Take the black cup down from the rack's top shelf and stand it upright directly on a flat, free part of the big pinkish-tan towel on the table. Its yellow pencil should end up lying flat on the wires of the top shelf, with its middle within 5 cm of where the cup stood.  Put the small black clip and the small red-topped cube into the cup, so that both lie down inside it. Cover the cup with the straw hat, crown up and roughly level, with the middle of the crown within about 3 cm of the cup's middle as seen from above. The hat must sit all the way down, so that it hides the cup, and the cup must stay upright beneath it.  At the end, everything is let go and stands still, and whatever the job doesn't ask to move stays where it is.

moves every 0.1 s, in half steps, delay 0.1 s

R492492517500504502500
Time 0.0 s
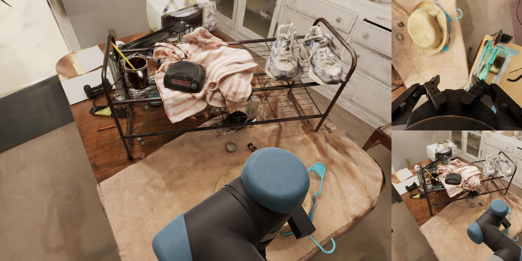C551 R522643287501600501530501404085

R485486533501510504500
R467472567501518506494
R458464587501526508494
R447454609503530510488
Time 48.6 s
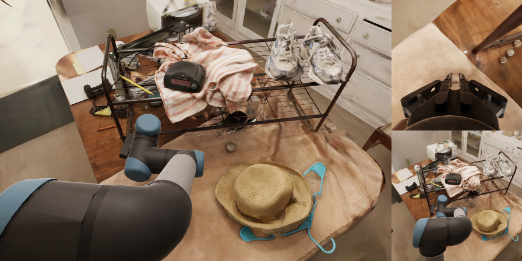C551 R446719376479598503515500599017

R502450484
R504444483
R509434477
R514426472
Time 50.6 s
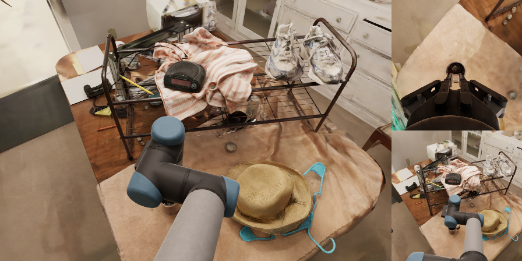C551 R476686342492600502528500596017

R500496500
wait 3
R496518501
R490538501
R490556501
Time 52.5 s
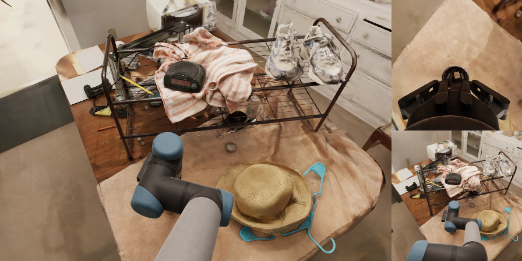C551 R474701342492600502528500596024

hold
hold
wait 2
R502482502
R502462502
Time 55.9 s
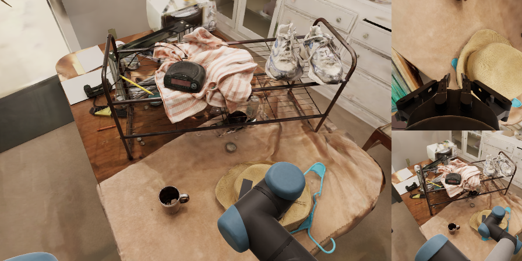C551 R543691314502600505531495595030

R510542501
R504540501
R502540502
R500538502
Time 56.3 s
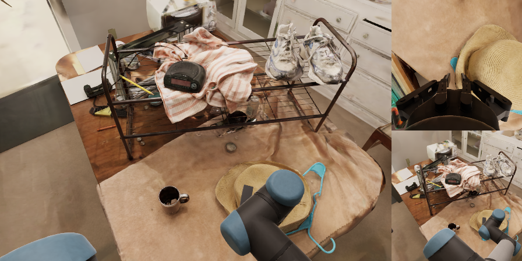C551 R545697315502600505529495596030

R500536502
R498522500
R498510500
R498500500500498500470
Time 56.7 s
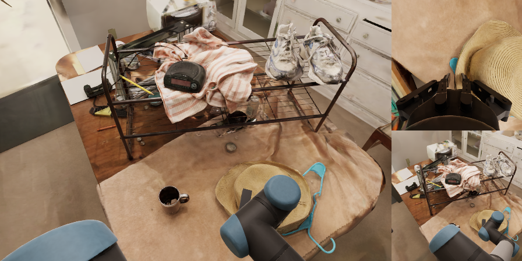C551 R545704315502600505529495596030

R500500500500498500470
R500500500500498500470
R500500500500500500484
R498500500500500500493
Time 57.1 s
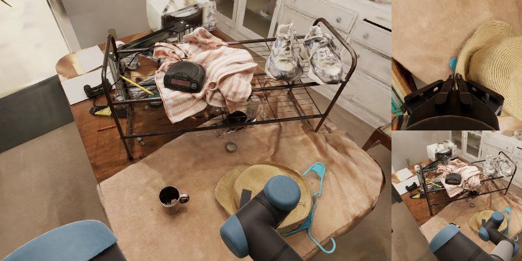C551 R545704315502600505528495596007

R500500500500500500494
R500500500500500500494
R500500500500500500495
hold
R500484500
R500470500
R500452500
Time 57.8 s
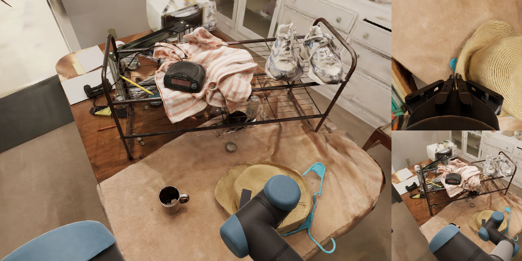C551 R545703315501600505528495596005

R502444502
R503424504
R505412503
R505404503
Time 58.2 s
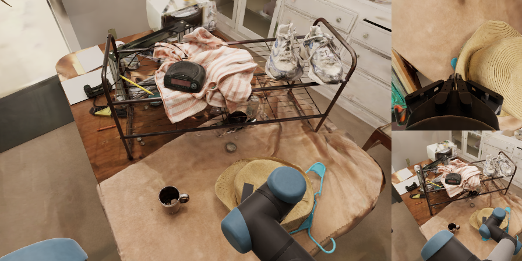C551 R545693315501600504528496596005

R504404501
R502422502
R502440502
R504468501
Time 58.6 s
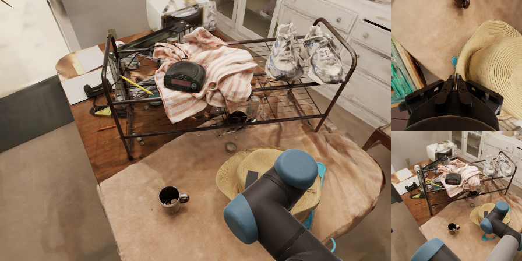C551 R545678315501600504528496596005

R505482503
R504492501
R503492504
R504494501
R505494503
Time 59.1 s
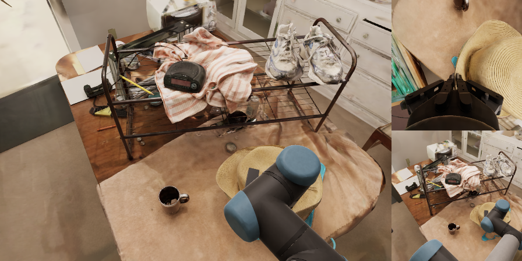C551 R545676315501600504528495596005

R502496502
hold
hold
hold
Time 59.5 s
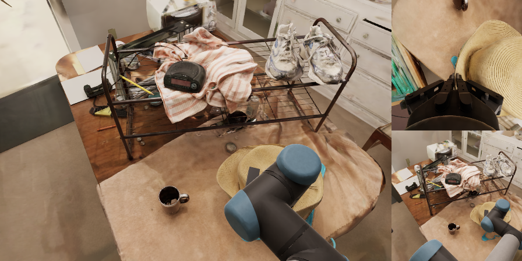C551 R545675315502600505528495596005

hold
R479500497500496502496
R457500494501494504496
R414500490499488508496
R387502486498484512496
R360502484498478514496
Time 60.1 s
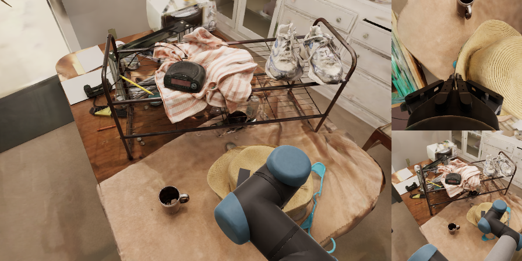C551 R536675314498600505524496597005

R352502481498478514496
R344502480498476514496
R346504480498478514496
R346504480498476514496
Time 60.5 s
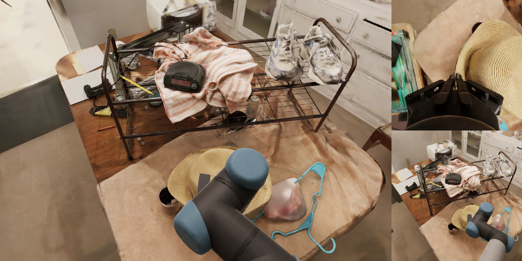C551 R510674311489599503510498599005

R346504480496478515496
R366520481496480515496
R389536484498484512496
R436566489499490508496
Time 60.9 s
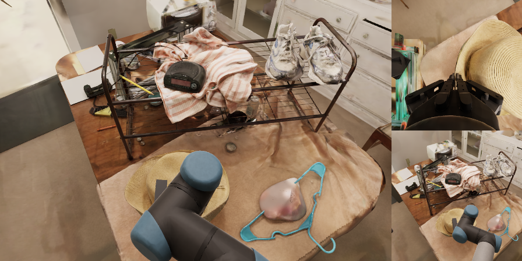C551 R484676308480598499497500600004

R465582495
R492594497
R493594497
R497578496
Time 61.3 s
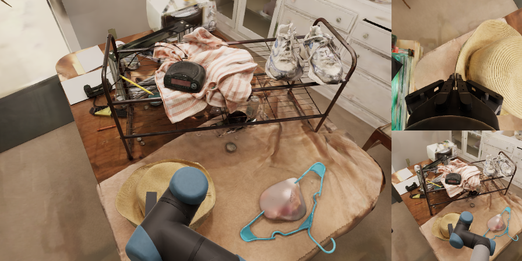C551 R478690308478598499494500600004

R497562496
R497542496
R497536496
R497532496
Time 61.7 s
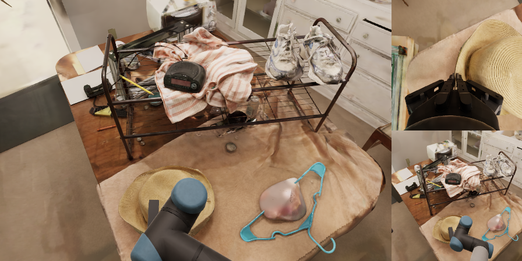C551 R478700308478598499494500600004

R497530496
R497522496
R497512496
R497506496498500500522
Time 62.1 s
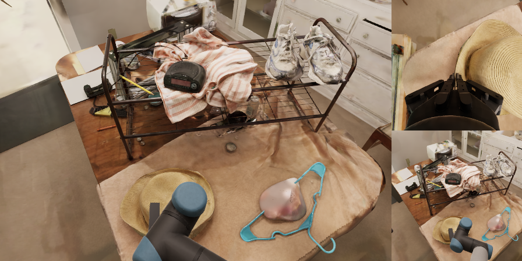C551 R478703308478598499494500600004

R497506496498500500522
R497506496498500500522
R498502498500500500511
hold
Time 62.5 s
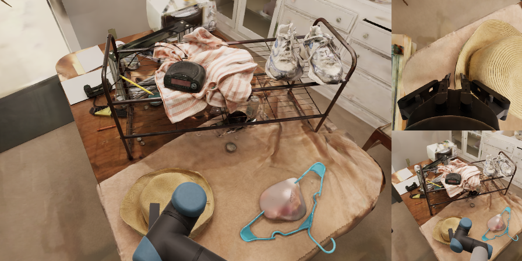C551 R478704307478598498494500600026

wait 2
R504484499
R508466501
R514444500
R516432502
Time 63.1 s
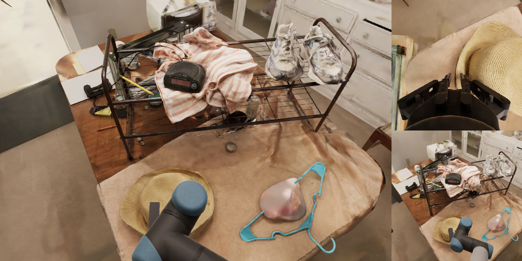C551 R478701307478598498494500600026

R518418495500500500508
R519410491500500500508
R520402483502500500519
R519398481502500498512
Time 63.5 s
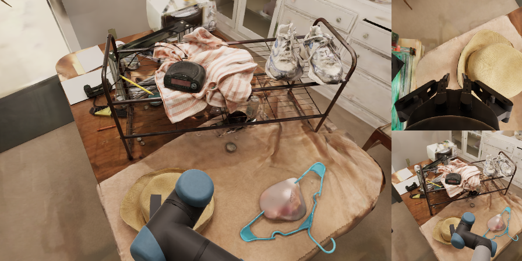C551 R481687305478597498494501600034

R516416484502500498516
R512436488500500498505
R507468495
R506484499
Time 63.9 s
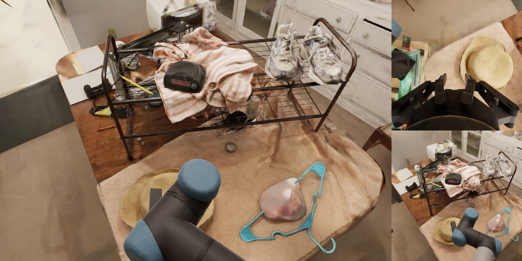C551 R483674303478598498494501600050

R504496501
R504496501
R502496502
R502496502
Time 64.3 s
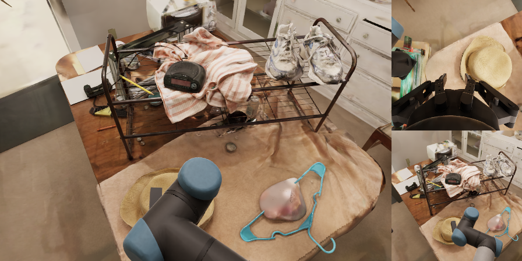C551 R483673302478598498494501600050

hold
hold
hold
hold
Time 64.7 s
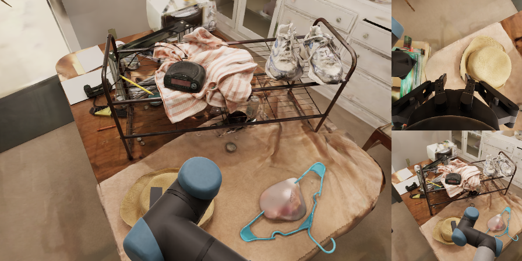C551 R483672303478598498494501600050

hold
hold
hold
hold
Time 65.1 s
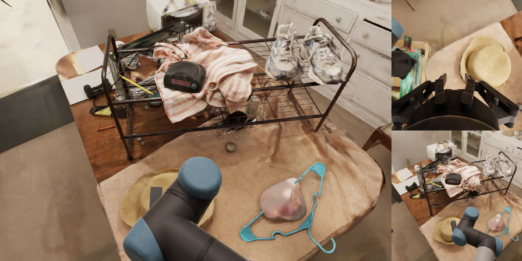C551 R483672303479598498494501600050

done
